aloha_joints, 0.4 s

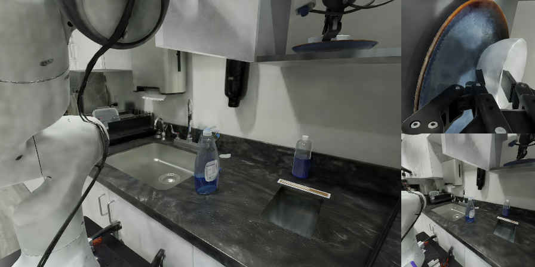R joints 77 -37 -93 -80 -1 129 44, 631 -401 683, 81 17 -56, 55 12 83, 29. Camera -118 -450 558, 80 53 -27, 56 -83 1
[1.338, -0.642, -1.627, -1.399, -0.018, 2.243, 0.766, 0.33]

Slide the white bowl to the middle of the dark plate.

[1.405, -0.632, -1.695, -1.372, -0.036, 2.262, 0.807, 0.33]
